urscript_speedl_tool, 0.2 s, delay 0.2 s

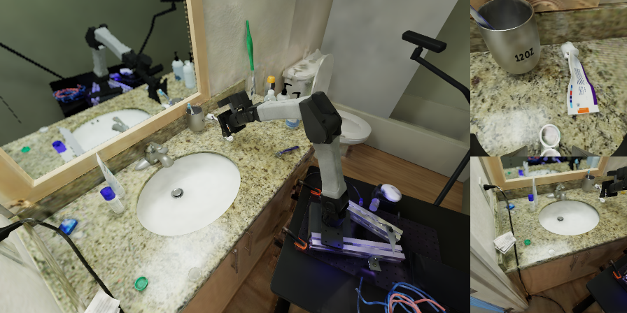R -30 632 791, -53 64 56, 72 0 69, 54. Camera 671, 0 70 71, 100 0 0

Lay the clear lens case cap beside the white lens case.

speedl(in_tool([-0.004, 0.001, 0.005, 0.01, 0.00, 0.01]), a=5)
rq_move(69)
